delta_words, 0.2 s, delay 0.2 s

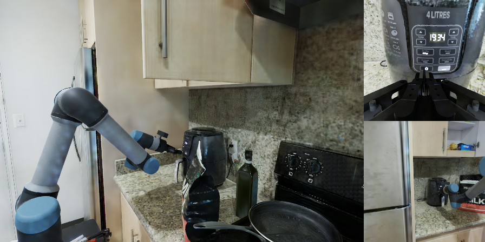R -20 338 1090, 79 42 44, 49 0 -87, 1. Camera 544, 0 14 99, 100 0 0

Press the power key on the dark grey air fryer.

R right 6 away 1 tipaway 0 close 1
